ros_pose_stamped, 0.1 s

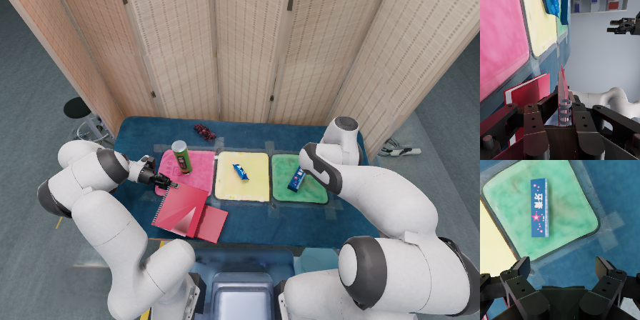R 453 -290 249, 7 -3 -100, -44 -90 0, 80. L 409 327 107, -20 -96 -22, -5 -21 98, 15. Camera -87 17 1123, 55 2 -84, 7 -100 2
right_pose: {position: {x: 0.4534, y: -0.2901, z: 0.2486}, orientation: {x: 0.974, y: -0.223, z: 0.036, w: 0.007}}
right_gripper: {position: 0.0797}
left_pose: {position: {x: 0.4092, y: 0.3271, z: 0.1068}, orientation: {x: 0.776, y: -0.084, z: -0.061, w: 0.622}}
left_gripper: {position: 0.0149}

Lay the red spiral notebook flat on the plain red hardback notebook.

right_pose: {position: {x: 0.4536, y: -0.2901, z: 0.2486}, orientation: {x: 0.974, y: -0.223, z: 0.036, w: 0.007}}
right_gripper: {position: 0.0796}
left_pose: {position: {x: 0.3905, y: 0.3081, z: 0.0937}, orientation: {x: 0.785, y: -0.095, z: -0.074, w: 0.607}}
left_gripper: {position: 0.0005}
